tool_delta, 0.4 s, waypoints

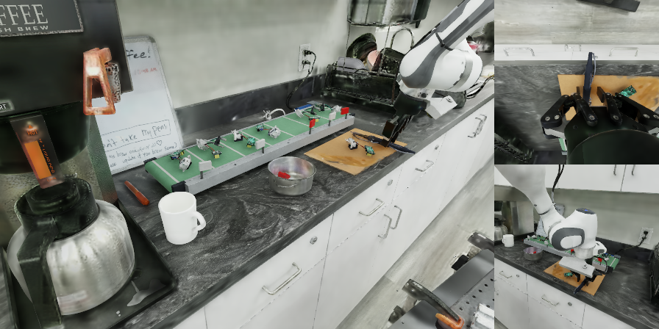R 459 399 851, -14 98 15, -75 0 -66, 46. Camera 425, 0 49 87, 100 1 0

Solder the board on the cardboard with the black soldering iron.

R493498506500498501457
